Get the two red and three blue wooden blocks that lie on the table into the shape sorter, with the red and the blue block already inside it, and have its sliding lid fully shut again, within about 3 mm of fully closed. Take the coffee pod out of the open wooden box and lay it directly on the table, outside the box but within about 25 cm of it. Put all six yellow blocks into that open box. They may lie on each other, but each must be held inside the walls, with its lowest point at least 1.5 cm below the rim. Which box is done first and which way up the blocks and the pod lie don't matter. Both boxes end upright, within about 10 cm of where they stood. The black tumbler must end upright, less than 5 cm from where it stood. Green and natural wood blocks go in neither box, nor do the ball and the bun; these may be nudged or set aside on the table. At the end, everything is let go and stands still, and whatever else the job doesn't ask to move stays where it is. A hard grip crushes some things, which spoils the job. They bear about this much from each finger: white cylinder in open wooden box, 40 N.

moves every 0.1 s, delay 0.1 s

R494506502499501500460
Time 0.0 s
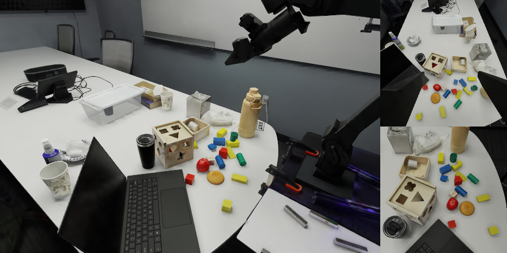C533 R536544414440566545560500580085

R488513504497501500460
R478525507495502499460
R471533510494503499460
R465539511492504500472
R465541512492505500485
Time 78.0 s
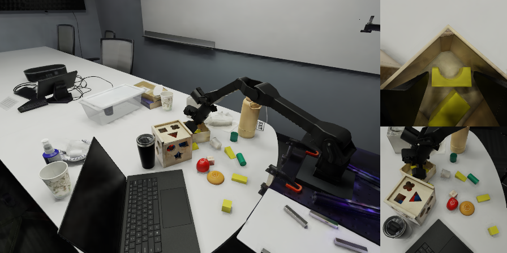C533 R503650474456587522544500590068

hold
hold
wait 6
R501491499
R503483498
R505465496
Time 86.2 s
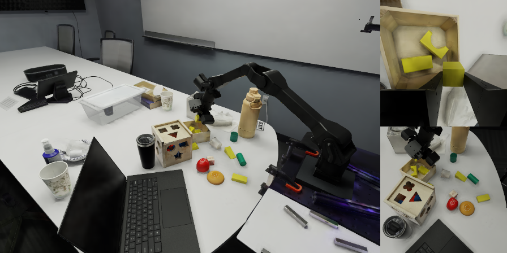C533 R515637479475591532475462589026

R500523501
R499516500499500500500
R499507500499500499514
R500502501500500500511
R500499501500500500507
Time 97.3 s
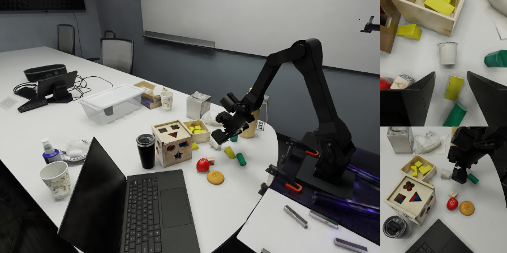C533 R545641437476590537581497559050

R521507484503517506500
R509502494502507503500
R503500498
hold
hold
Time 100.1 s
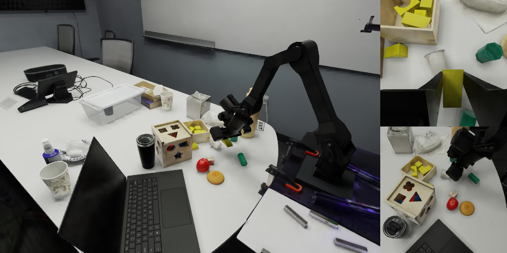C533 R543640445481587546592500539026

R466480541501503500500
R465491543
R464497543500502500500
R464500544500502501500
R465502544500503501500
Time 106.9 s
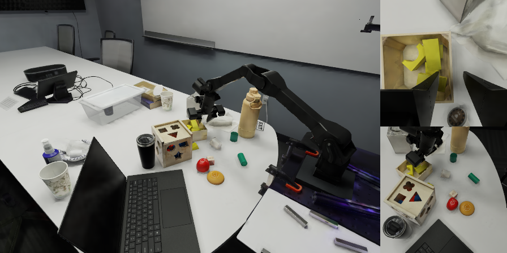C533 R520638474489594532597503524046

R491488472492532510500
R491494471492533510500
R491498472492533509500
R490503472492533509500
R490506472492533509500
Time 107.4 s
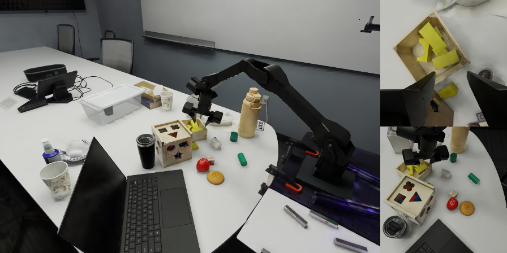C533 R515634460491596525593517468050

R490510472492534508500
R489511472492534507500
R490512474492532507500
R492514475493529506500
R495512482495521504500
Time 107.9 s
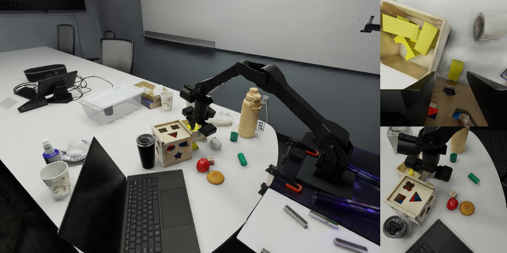C533 R510638446492598518557519420050

R496508488497515503500
R498504495499507501500
R500502498
hold
hold
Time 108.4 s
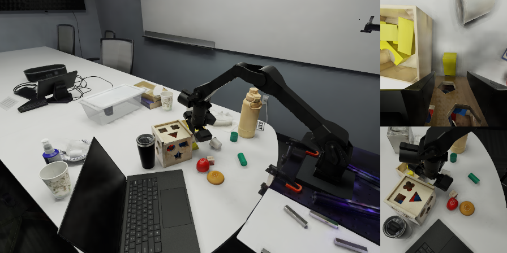C533 R509641442492598516541518411050

hold
R500510502
R500520503
R499527504
R498530505
R497523504
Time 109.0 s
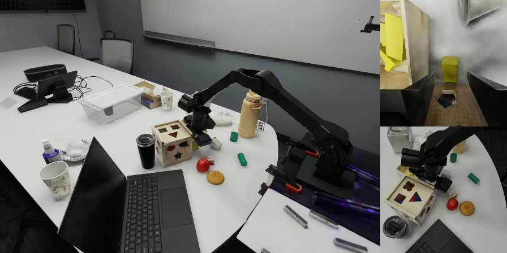C533 R509649443493598516541518411050

R498516503
R499508501500500500470
R499502501500500500470
R500500500500500500483
R500500500500500500493
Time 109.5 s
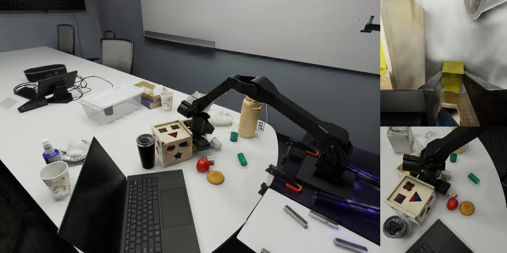C533 R508655444493598516541517411028

R500500500500500500493
R500500500500500500493
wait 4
R500490500
R500481500
R501468504500499501490
R501459507500499502490
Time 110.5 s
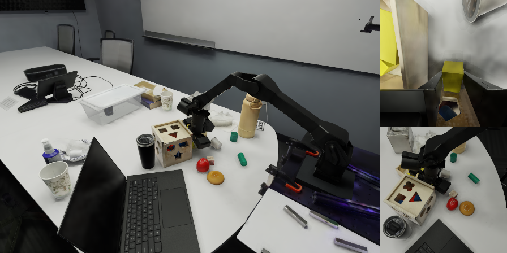C533 R509650444493598516541517411028

R504456522501497506490
R506458535502496510504
R508469548503494514500
R508479553503494516490
R508498551503494515490
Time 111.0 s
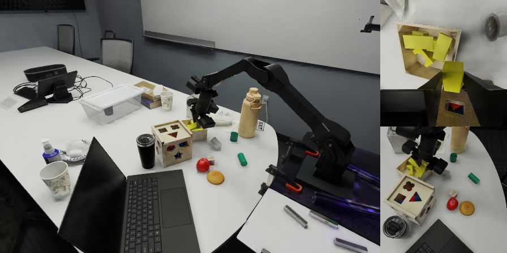C533 R511632460477596517543526414027

R508512548503494514504
R504523530502496509500
R502525516502498504500
R499520505501499501490
R500516501
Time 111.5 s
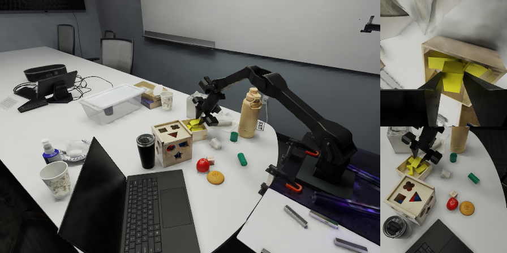C533 R513640476460590518544536418027

R500507501500500500514
R500502500500500500511
R499500500500500500507
hold
hold
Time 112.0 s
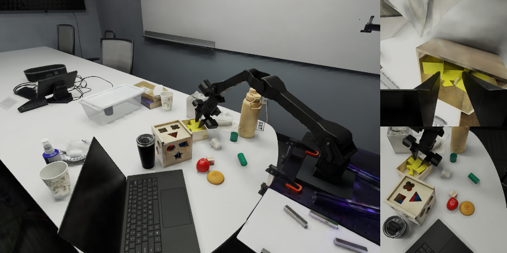C533 R513643476460590518544536418035

hold
hold
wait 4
R500490499
R500480499
R503466492500500501540
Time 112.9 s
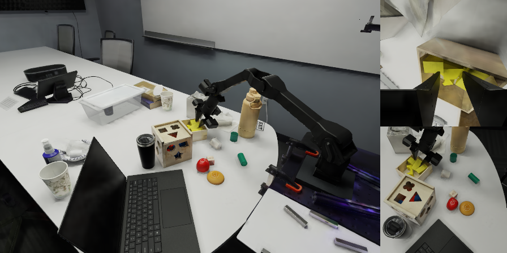C533 R513641476460590518544536418035

R506457485500500501540
R510456472500500500537
R512457464500500500515
R514461462500500500505
R513462464
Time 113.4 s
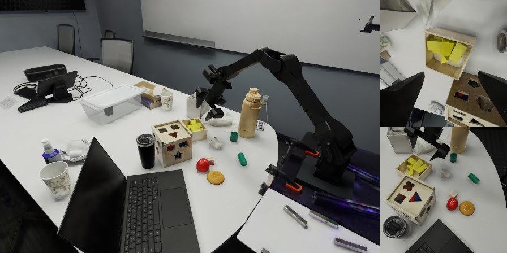C533 R517620464459590517544536418085

R510472474
R507481482
R503491491
R501497497
hold
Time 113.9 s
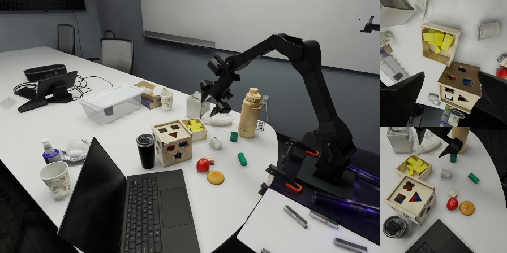C533 R521609455459590518544536418085

hold
hold
hold
hold
hold
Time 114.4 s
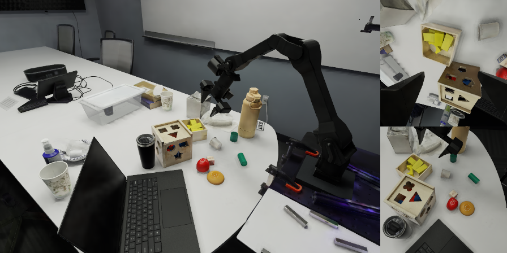C533 R521609455459590518544536418085

hold
hold
hold
hold
hold
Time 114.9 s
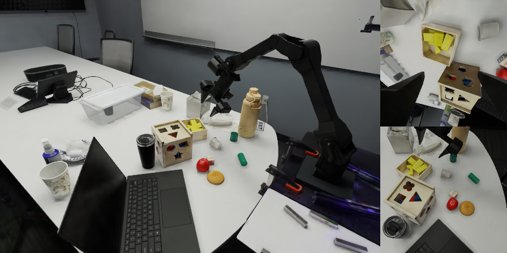C533 R521609455459590518544536418085

hold
hold
hold
hold
hold
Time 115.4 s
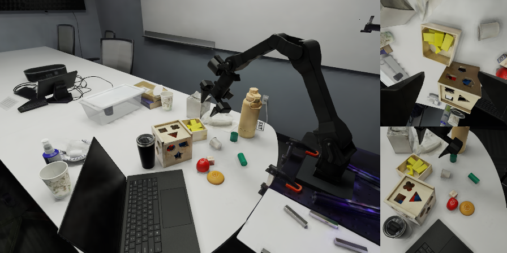C533 R521609455459590518544536418085

done
